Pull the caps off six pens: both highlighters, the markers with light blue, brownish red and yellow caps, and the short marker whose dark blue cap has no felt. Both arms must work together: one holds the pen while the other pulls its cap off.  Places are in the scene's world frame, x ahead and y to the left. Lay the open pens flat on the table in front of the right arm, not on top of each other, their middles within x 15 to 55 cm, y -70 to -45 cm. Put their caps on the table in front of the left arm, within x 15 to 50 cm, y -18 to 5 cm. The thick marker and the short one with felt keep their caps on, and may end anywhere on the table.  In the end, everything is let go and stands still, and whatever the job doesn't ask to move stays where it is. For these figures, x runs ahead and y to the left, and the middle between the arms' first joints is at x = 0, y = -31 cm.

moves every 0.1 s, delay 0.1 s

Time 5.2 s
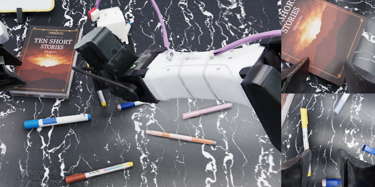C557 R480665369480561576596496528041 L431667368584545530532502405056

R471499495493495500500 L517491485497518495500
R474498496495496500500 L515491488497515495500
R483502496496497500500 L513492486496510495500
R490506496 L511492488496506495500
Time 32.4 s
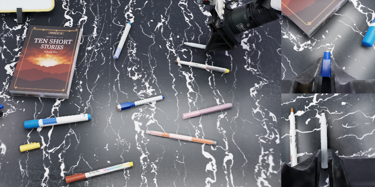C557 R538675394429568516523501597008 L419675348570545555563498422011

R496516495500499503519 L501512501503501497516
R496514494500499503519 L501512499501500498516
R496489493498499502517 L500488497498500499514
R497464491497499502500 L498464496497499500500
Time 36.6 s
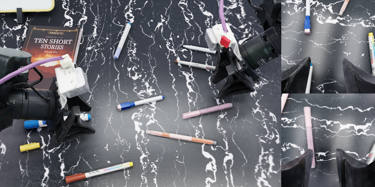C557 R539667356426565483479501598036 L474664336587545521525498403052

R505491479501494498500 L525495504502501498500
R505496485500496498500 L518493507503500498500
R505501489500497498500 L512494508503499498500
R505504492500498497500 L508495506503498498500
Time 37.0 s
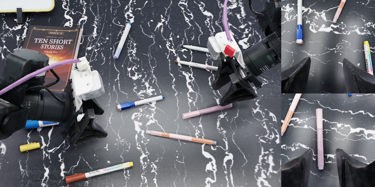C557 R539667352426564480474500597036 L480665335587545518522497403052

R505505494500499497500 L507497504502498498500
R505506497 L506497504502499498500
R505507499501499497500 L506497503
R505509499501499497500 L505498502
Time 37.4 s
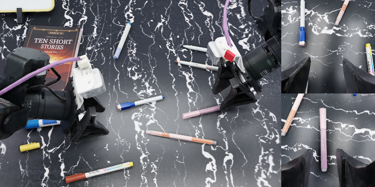C557 R539669350426564479473501596036 L480664336587545520523498403052

R505507499 L504499501
R505506498499499497500
R505504498499499497500
R505504498499500497500 L499502499
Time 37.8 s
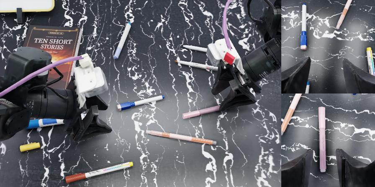C557 R539670351426564480473499596036 L482663337588543521523499403052

R505504498499500497500 L499502499
R505504498499500497500 L499502498
R505503498498500497500 L499502498
R504502498498500497500 L498502498
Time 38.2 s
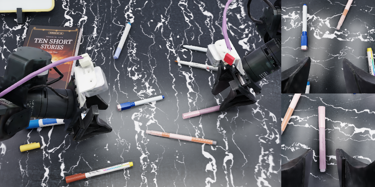C557 R539670351426564480473499596036 L482663337588543521524499403052

R503502498 L499502498
R502501498 L499502498
L499502498
L499502498
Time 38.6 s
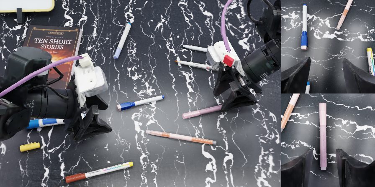C557 R540671351428566479472500596036 L482663337588543521524499403052

L499502498
L499502498
L499502499
L499502499
L499502499
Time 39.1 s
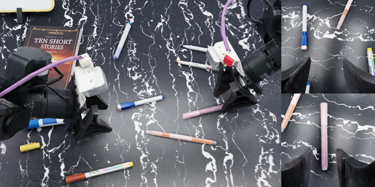C557 R540671350428566479472501596036 L482663337588543521524499403052

L499502499
L499502499
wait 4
R500504501
R500510500
R500515500
R500519500
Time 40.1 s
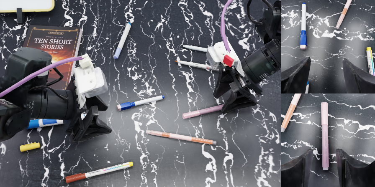C557 R540672350428566478473502596036 L482664336588543521524499403052

R501521500
R503521500502499499500
R505521499502499497500
R508521498502498495500
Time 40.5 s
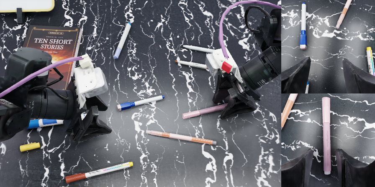C557 R541676349428565477473504596036 L482664336588544521524499403052

R507518499502498495464
R506516499502498495464
R505513497501498496476
R504511495499498496491
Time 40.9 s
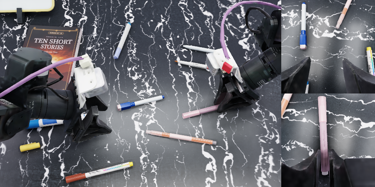C557 R540677350427565480474501596010 L482664336588544521524499403052

R502496496500498497491 L504500500
R501481497500499498491 L508500501
R499471498501499499491 L510500502
R488462498 L513499504501500498500
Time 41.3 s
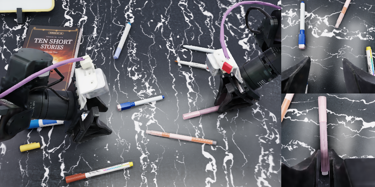C557 R541676350427565478474503596010 L482665336587544519523498403052

R477456498504500500491 L515495508502499497500
R477462497504501500491 L513492511503498497500
R465472495503501500491 L514490511504497497500
R459482495502502501491 L515488513504497496500
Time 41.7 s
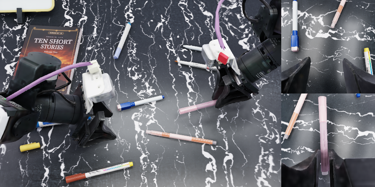C557 R537668348428566479474503597010 L484668334587546517521496402052

R455488495502502502491 L516487513505497496500
R452491495503503503491 L517488514504497496500
R453491496504504504491 L517486515505497496500
R451490498505505504491 L518485516505497495500
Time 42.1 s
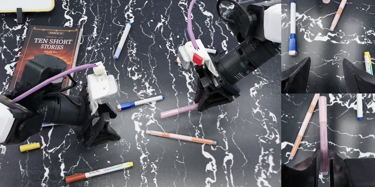C557 R526667345430568477475507596010 L486669334587546517521495402052

R451489500506504505491 L518484516505497495500
R462489503506504505491 L516483516505497495500
R476490506506503504491 L522482517505497496500
R487490508506503504491 L526482518505498496500
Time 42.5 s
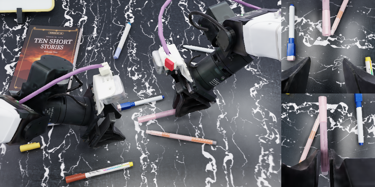C557 R514667342429567478477508597010 L489670335587545517522495402052

R491490507507501504491 L529482518505498496500
R493491506507500504491 L526483517505497496500
R493491505507499503491 L522484516504496496500
R494491504507499503491 L520483516505496495500
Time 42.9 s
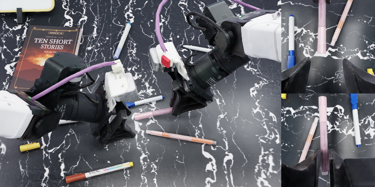C557 R513667343429567480480508598010 L494670336587546516521496402052

R494491503506499503491 L520483516504497495500
R495494502505499502491 L519482516505497495500
R497498501502499501491 L520482515505497495500
L519482514505497495500
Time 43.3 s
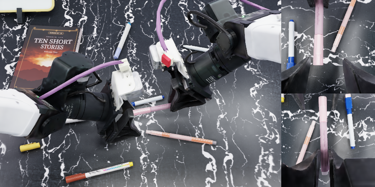C557 R512664344427566484479501598010 L497670337587546517521496402052

R500502499 L516482514504497496500
R500502499 L513482514504497496500
R500502499 L511482513504497496500
R500502499 L509484511503497496500
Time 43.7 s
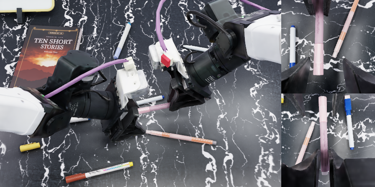C557 R512664344427566484479501598010 L499669338587545518521497402052

R500502499 L509485510503497496500
R500502499 L509485510503498496500
R500502499 L508486509503498496500
R500502499 L507488508503499497500
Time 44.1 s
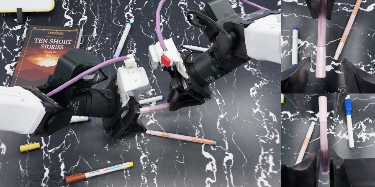C557 R512664344427566484479501598010 L500668340588544519523497403052

R500502499 L504493504502499498500
L501498501
hold
hold
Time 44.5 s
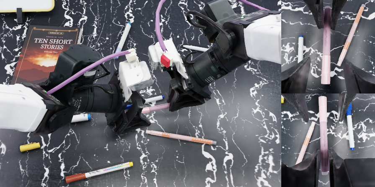C557 R512664344427566484479501598010 L502665341589541521524499403052

L499502499
L499502499
L499502499
L499502499
L499502499
L499502499
L499502499
L497502498499500502478
L495502497499500503478
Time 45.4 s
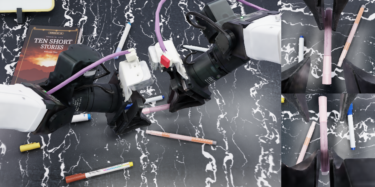C557 R512664344427566483479502598010 L502665341589541521524499403049

L495502497499500503460
L495502497499500503469
L496500498500500502477
L496499499500500502490
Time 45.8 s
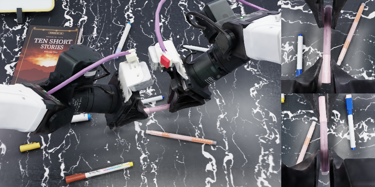C557 R512664344427566483479502598010 L502666341588542521524498403011

L497499499500500502490
L497499499500500502490
R503499502501501499491 L494500498500500503490
R506499503501502497491 L493500498499499503490
